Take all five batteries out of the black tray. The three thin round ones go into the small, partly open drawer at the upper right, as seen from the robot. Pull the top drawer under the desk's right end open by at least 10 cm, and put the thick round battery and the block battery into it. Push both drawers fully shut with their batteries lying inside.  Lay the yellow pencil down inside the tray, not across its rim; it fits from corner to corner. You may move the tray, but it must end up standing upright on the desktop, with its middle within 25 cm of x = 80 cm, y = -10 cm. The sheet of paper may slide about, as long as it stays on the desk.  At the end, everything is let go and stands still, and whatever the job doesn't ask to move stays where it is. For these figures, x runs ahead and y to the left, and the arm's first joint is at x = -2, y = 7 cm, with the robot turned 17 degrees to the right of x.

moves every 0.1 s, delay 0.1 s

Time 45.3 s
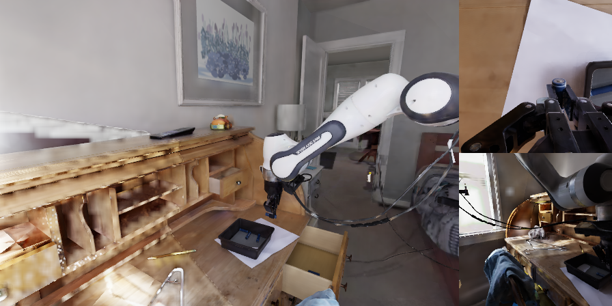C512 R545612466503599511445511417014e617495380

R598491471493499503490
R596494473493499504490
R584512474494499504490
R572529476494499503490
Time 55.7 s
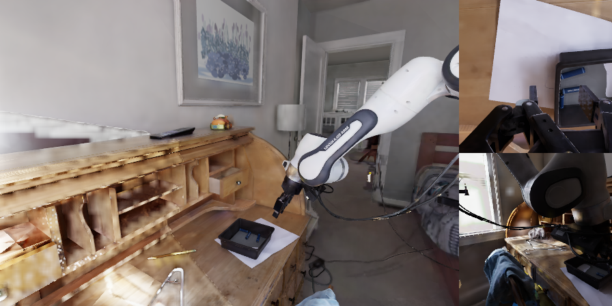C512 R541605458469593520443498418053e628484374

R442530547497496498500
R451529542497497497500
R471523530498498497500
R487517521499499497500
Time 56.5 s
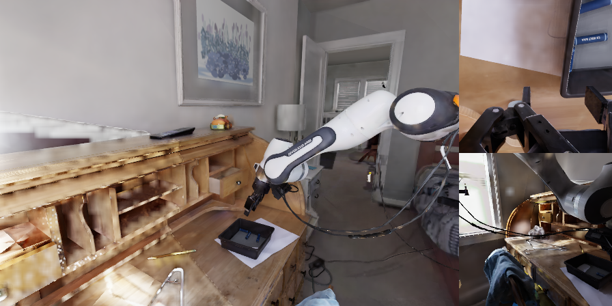C512 R517612474466593515447495415061e616506388

R512507500499500496500
R510506500500500497500
R507505500
R505503498
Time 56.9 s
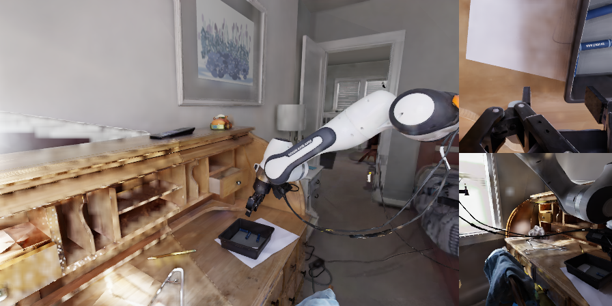C512 R519613474468594515448496414061e616506388

R503501498
R502500498
R502499498
R502500498
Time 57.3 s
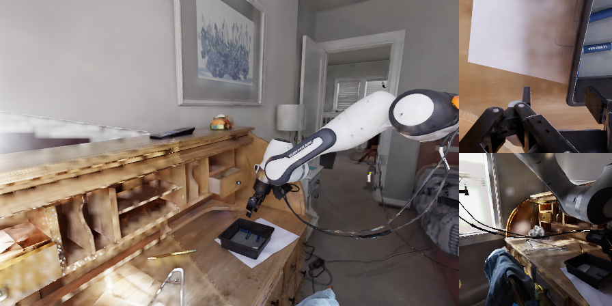C512 R520614474469594515448497415061e616506388

R501499498
R501499498
R500498498
R500497498
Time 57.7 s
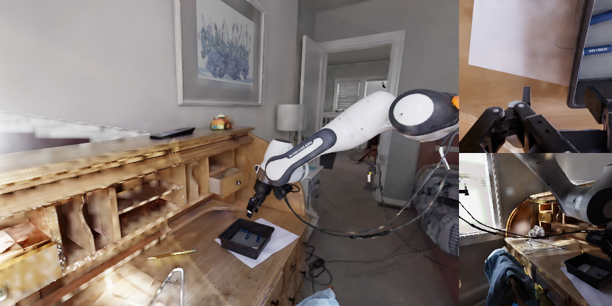C512 R520614474469594515448497415061e616506388

R499497498
R500497499
R500497499
R501498500
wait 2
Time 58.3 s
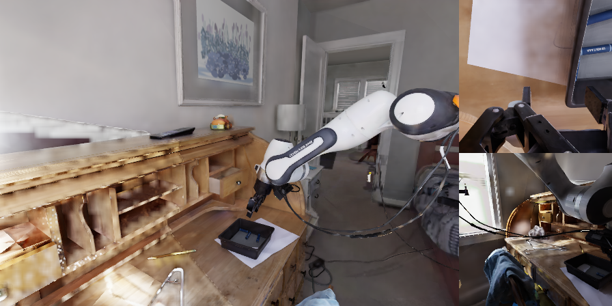C512 R520614474469594515448496415061e616506388

hold
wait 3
R494512503500501500500
R490524506
R487534508
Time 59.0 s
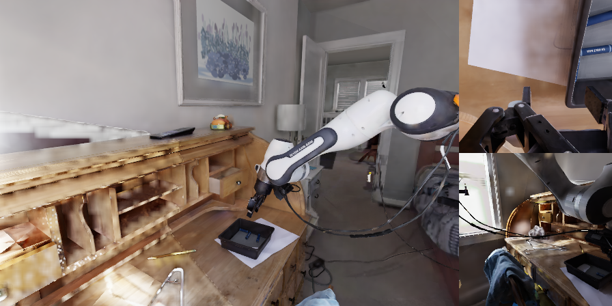C512 R520614473469594515448496415061e616506388

R483541511
R482539514
R483534516
R484529516
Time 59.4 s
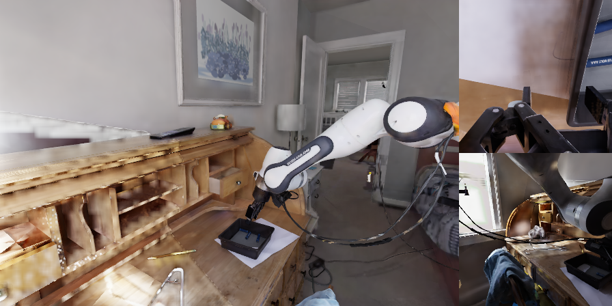C512 R519622473469594513448495415061e614511390

R485526516
R488521514
R490518512
R491514510
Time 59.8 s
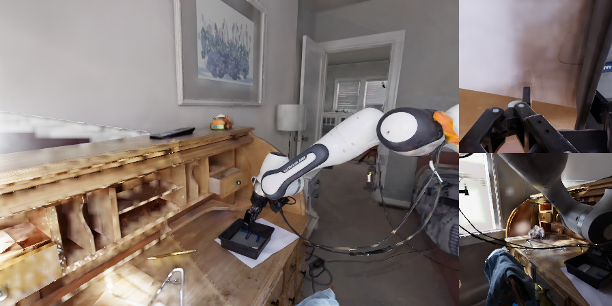C512 R517628474469594513448495415061e612516392

R492510510
R493510509
R494510508
R492510505
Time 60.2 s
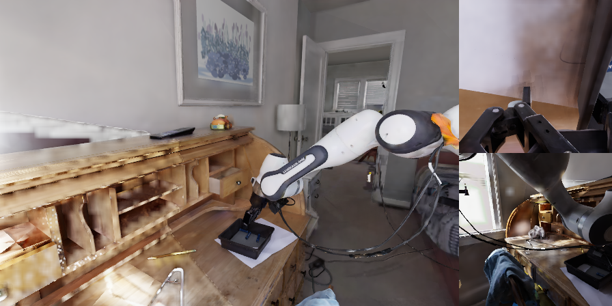C512 R516629475469594514448495415061e612518392

R491510502
R489509499
R489509496
R490509495
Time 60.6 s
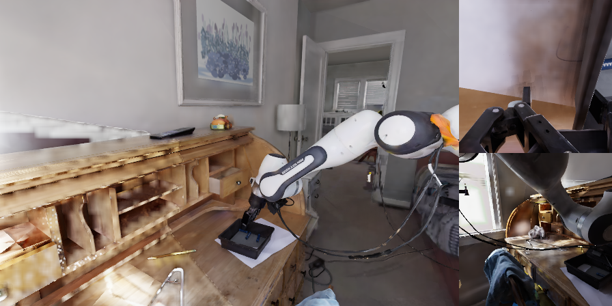C512 R515629474469594514448496415061e611518391

R491509495
R494498498
R496486501
R498485503
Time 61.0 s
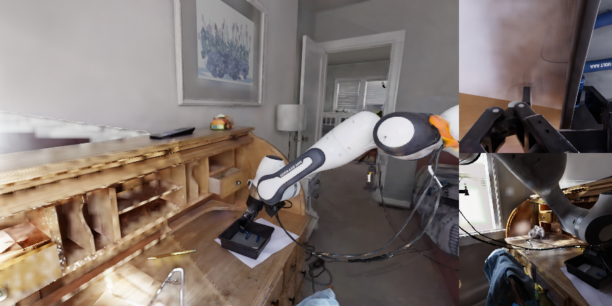C512 R512630471469594514448495415061e609518390

R500486503
R507491512
R514496521
R514498520
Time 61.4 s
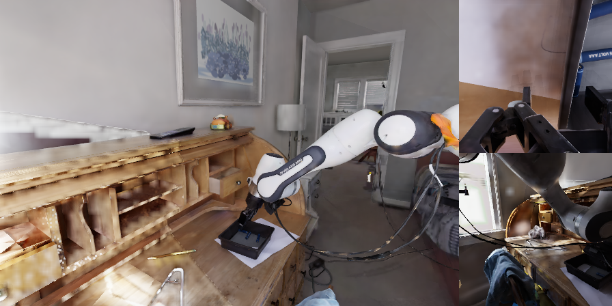C512 R512627473468594515447496415061e610517390

R510498516
R504508508
R499517502
R498517501
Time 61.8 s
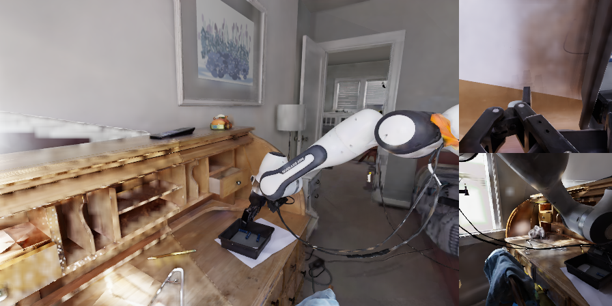C512 R516628476469594516445496416061e611518391

R497513502
R494507501
R490502498
R489501494
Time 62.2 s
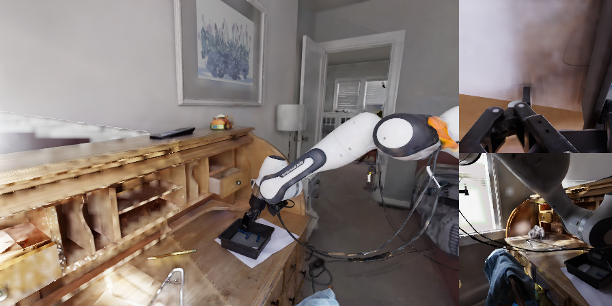C512 R515631475469594515446496416061e610519392

R489501491
R490501491
R492501491
R493500490
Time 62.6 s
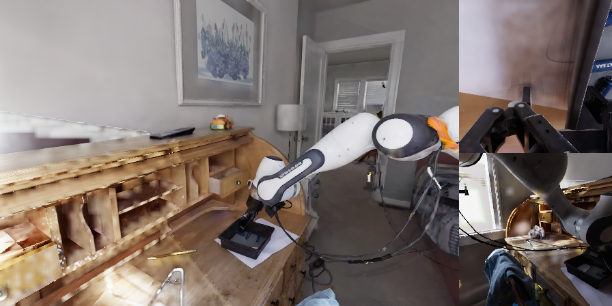C512 R512631472469594514448496415061e609519391

R493500489
R496500492
R500500495
R503500497
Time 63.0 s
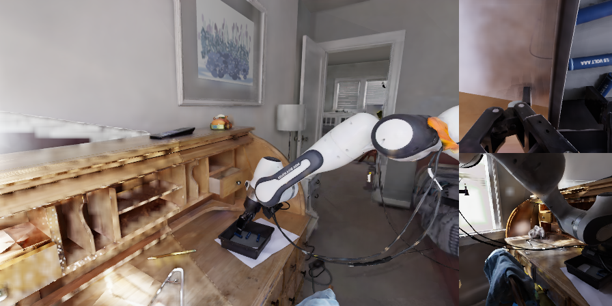C512 R509631470469594514448496414061e608520390

R504500499
R504500499
R504499499
R504499499
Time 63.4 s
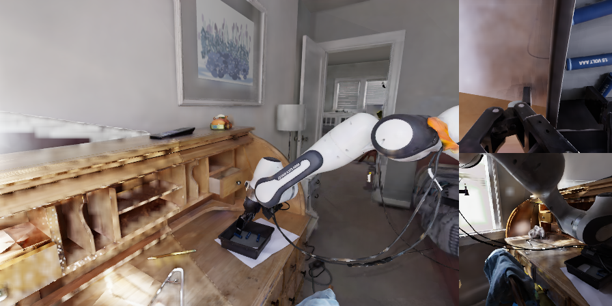C512 R509631470469594515448496415061e607519390

R504499498
R504499498
R503499498
R502499498
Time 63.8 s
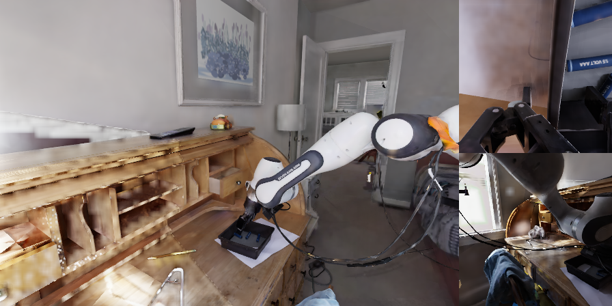C512 R510631470469594516447497415061e607519389

hold
hold
hold
R498499500
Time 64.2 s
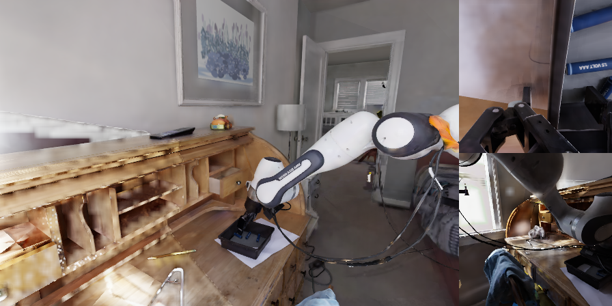C512 R511631469470594515447497415061e607518389

R498499500
R498499500
R498499500
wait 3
R503486498
R508471496
R516445494500500501500
